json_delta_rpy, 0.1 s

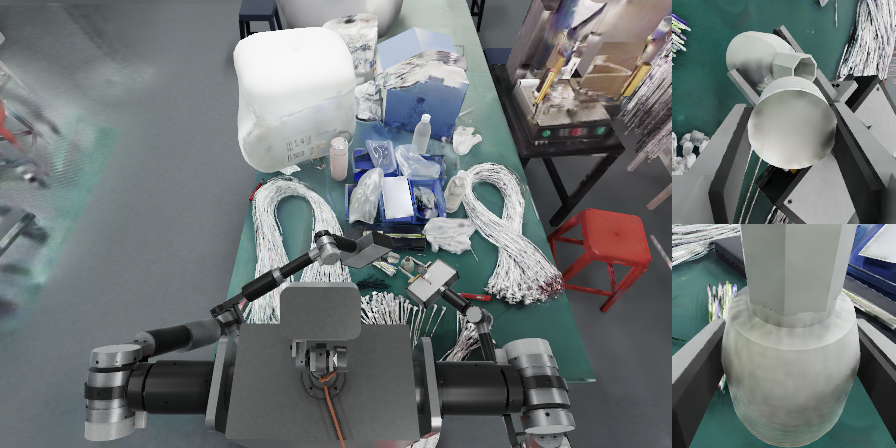R 483 -263 90, 75 55 -37, 63 -75 17, 43. L 464 -199 169, 13 -75 -65, 7 -65 76, 30. Camera -147 -21 1301, 55 0 -84, 1 -100 0

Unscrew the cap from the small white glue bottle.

{"right": {"position": {"x": 0.2, "y": -6.0, "z": -2.4}, "rotation": {"roll": 0.1, "pitch": 0.2, "yaw": 0.1}, "grip": 0.39}, "left": {"position": {"x": -0.1, "y": -3.6, "z": -0.6}, "rotation": {"roll": -1.5, "pitch": -0.1, "yaw": -0.1}, "grip": 0.29}}
